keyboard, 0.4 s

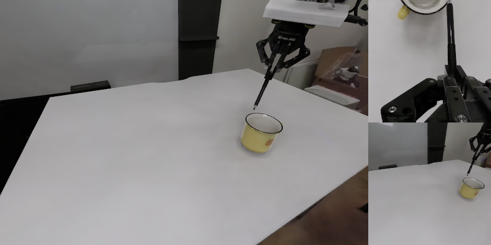R 262 150 450, -2 99 11, -84 -8 53, 11. Camera 333, 1 60 80, 100 -2 0

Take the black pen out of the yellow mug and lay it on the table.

> d11 f18 w38 k8 e11 j7 x11
